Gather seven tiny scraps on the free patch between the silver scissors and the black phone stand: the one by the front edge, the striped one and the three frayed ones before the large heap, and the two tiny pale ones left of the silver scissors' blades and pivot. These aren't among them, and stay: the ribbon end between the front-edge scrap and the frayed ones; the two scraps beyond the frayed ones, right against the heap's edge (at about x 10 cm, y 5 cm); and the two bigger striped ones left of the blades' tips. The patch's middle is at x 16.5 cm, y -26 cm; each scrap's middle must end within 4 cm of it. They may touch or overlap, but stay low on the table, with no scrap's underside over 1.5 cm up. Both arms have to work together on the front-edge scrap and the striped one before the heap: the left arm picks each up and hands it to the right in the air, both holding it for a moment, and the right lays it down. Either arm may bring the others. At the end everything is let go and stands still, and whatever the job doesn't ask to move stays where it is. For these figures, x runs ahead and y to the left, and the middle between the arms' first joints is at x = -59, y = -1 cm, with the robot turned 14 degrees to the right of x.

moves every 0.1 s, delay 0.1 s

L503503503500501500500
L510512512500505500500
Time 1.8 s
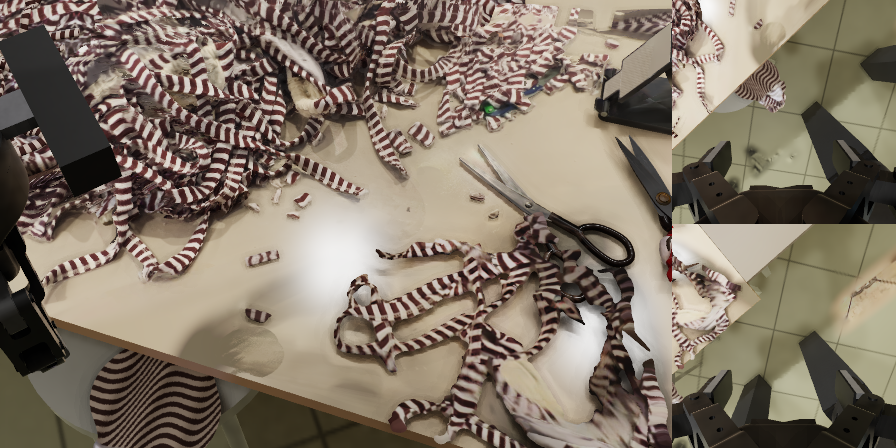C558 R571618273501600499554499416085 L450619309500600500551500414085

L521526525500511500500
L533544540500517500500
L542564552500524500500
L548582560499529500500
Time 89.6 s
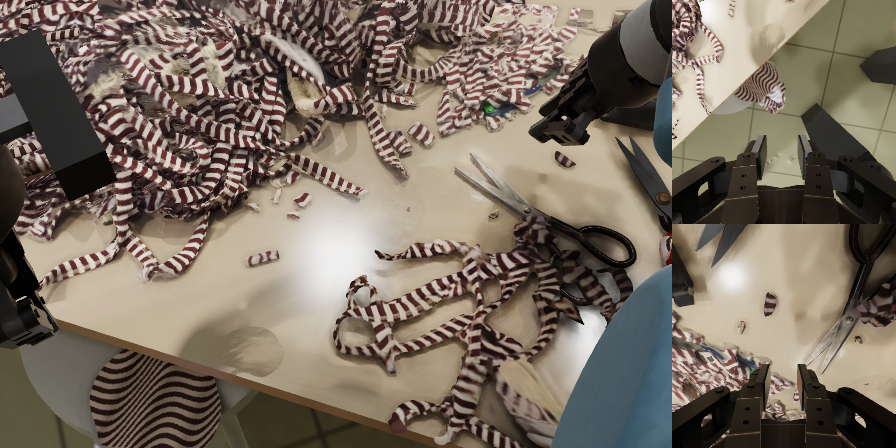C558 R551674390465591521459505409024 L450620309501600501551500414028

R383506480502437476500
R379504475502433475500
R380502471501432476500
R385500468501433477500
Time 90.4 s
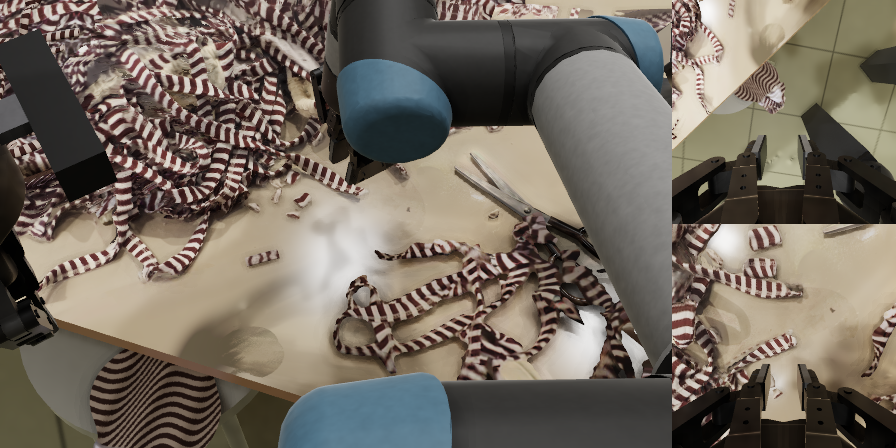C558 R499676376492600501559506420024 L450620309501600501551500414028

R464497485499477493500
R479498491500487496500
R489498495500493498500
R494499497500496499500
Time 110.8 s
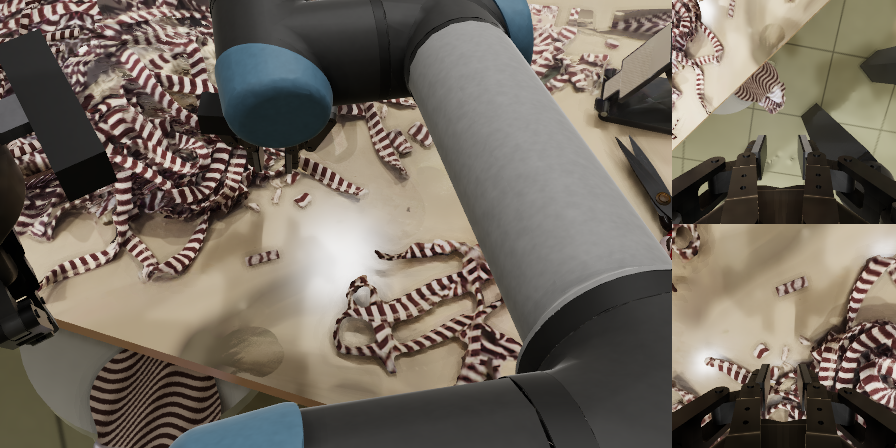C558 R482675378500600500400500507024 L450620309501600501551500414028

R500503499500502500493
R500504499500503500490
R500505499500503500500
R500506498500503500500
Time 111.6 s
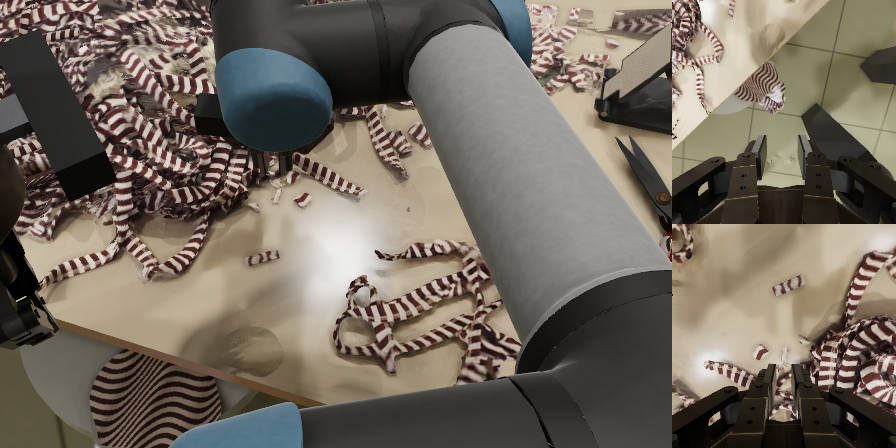C558 R482675378500600501401500511014 L450620309501600501551500414028

R500508498499504500500
R500508497499503500500
R500509497499503500500
R500509497499503500500
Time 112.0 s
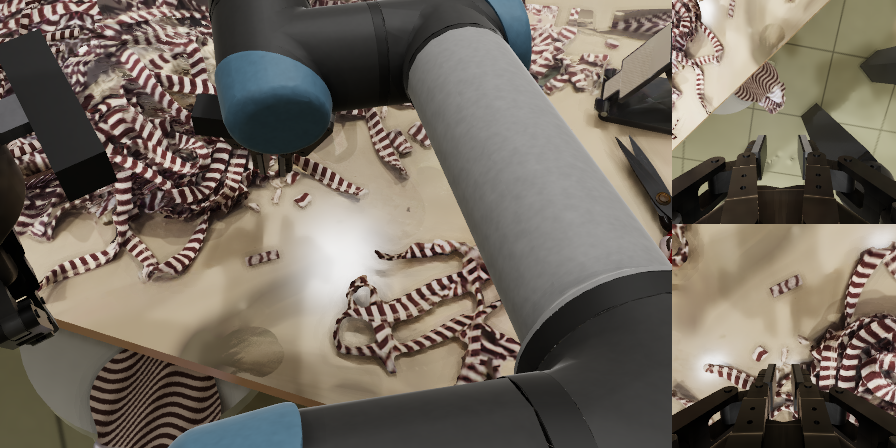C558 R482676377500600501401500514014 L450620309501600501551500414028

R500509497499503500500
R500510497499504500500
R500510497499504500500
R500510497499504500500
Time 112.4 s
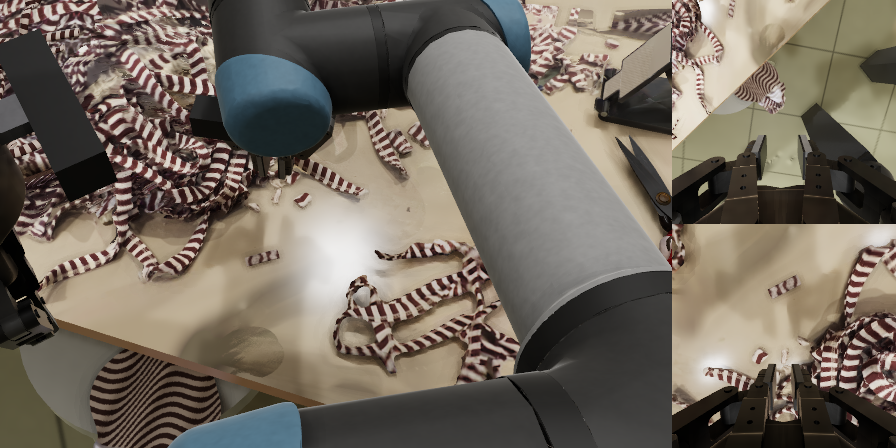C558 R482677377500600500401500517014 L450620309501600501551500414028

R500510497500504500500
R500510497500503500500
R500510497500503500500
R500510497499503500500
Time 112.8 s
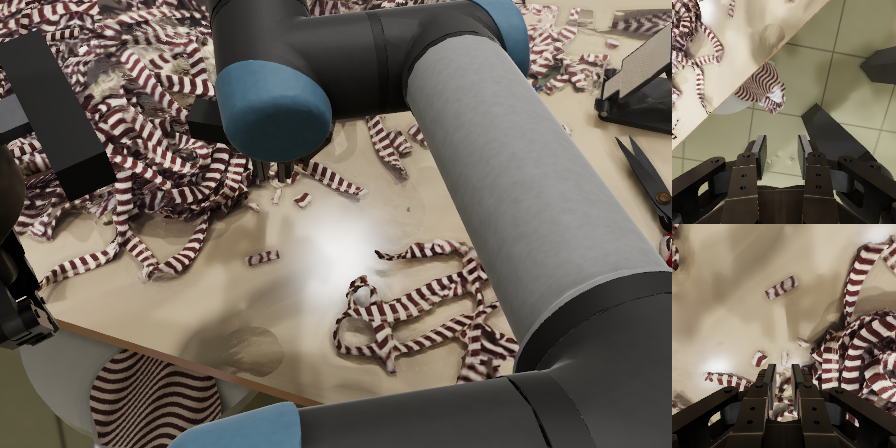C558 R482678377500600501402500520014 L450620309501600501551500414028

R500509497499503500500
R500509498499504500500
R500510498
R500510498
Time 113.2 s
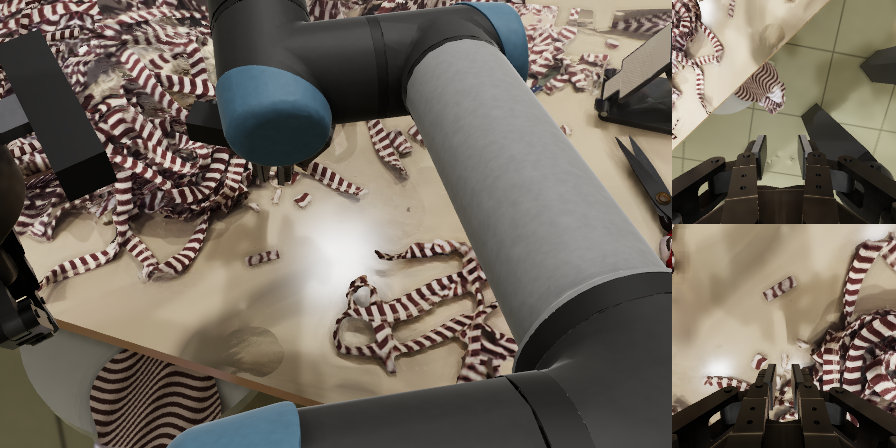C558 R482679377500600501403500523014 L450620309501600501551500414028

R500510498
R500510498
R500510498
R500511498
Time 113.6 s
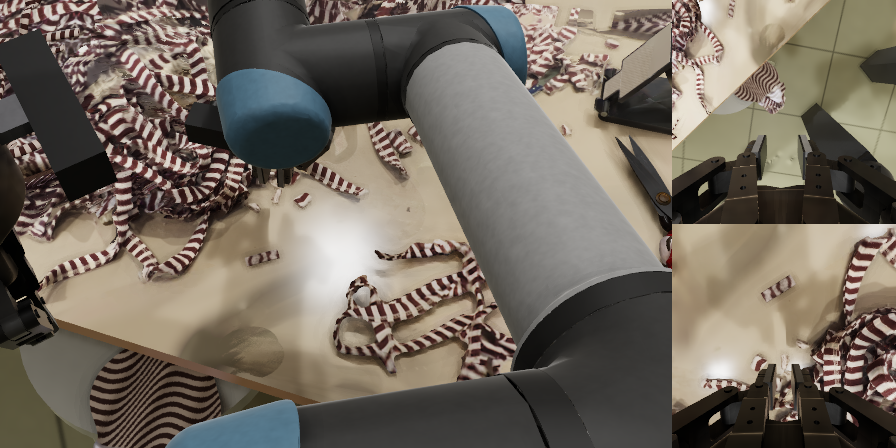C558 R482679377500600501403500524014 L450620309501600501551500414028

R500511498
R500511498
R500511498
R500511498
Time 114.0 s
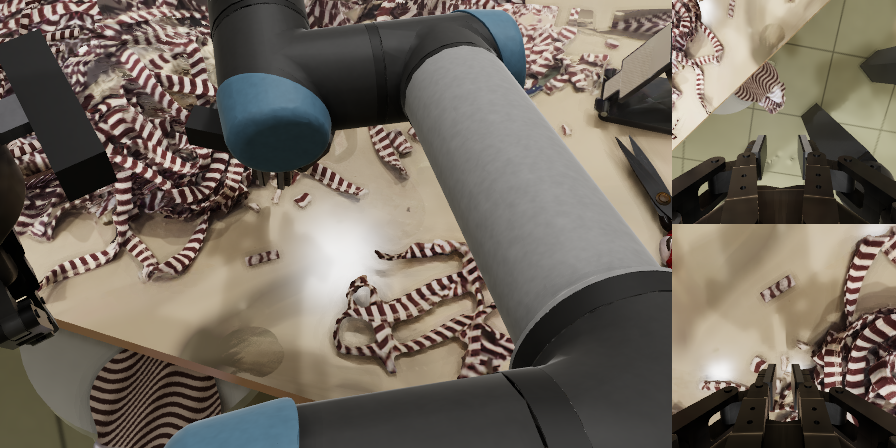C558 R482680377500600501403500524014 L450620309501600501551500414028

R500510498
R501510498
R501510498
R501510498
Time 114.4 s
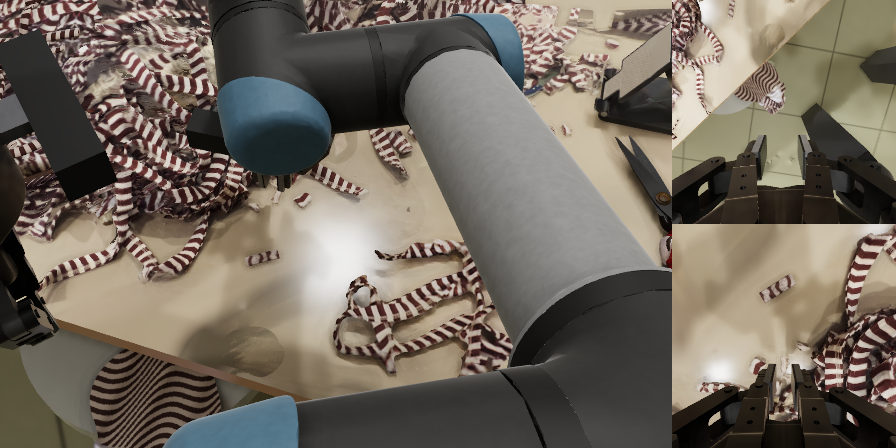C558 R482681377500600501403500524014 L450620309501600501551500414028

R501511498
R501511498
R501511498
R501511498
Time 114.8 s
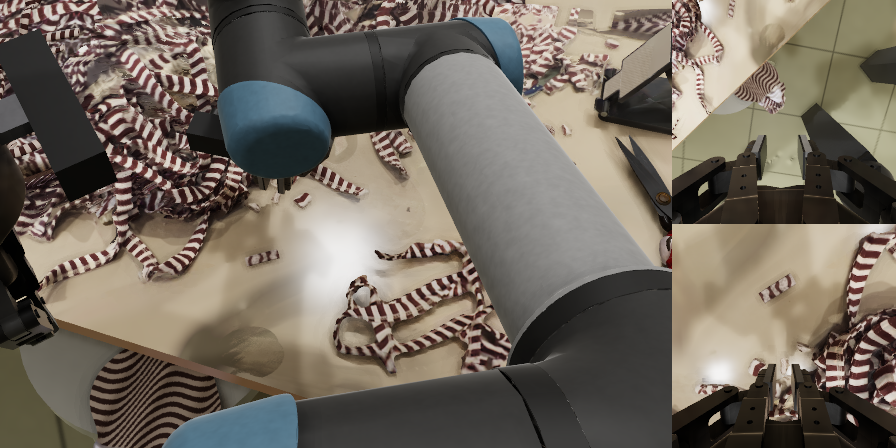C558 R482682377500600501403500524014 L450620309501600501551500414028

R501511498
R501510498
R501510498
R501510498
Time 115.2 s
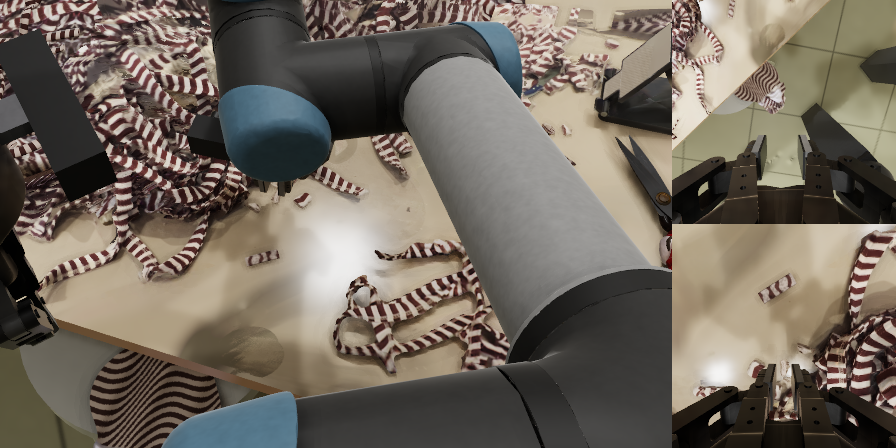C558 R482684377500600501403500524014 L450620309501600501551500414028

R501511498
R501511498
R501511498
R501511498
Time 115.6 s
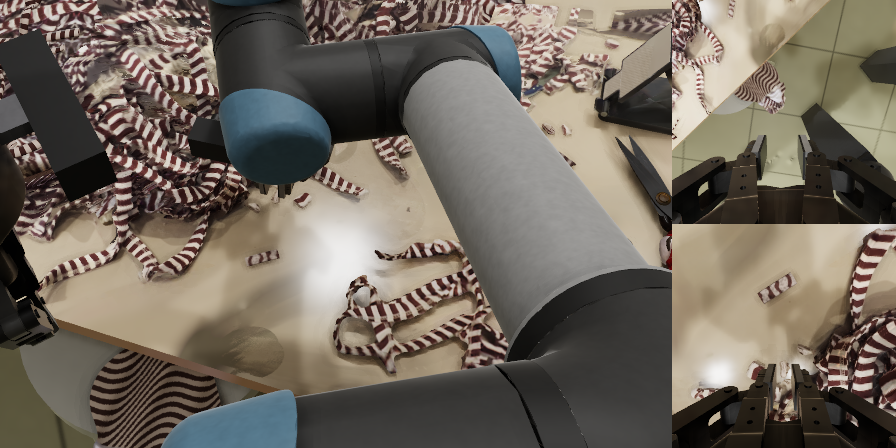C558 R482685377500600501403500524014 L450620309501600501551500414028

R501510498
R501510498
R501510498
R501510498
